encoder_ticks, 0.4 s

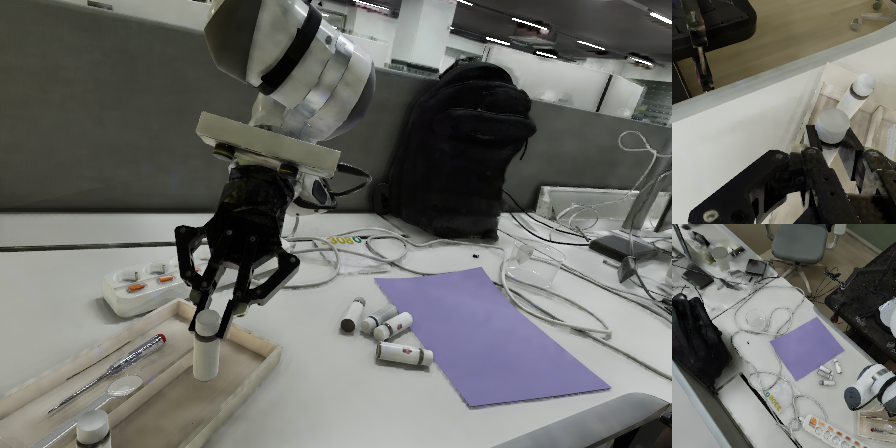R joints -4 31 20 -118 28 113 25, 393 249 122, -61 43 -67, 52 85 8, 22. Camera 75 327 366, 80 -49 -36, -45 -87 18
2004,2401,2276,706,2371,3331,2333,22

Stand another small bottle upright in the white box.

2010,2473,2285,747,2463,3321,2421,0
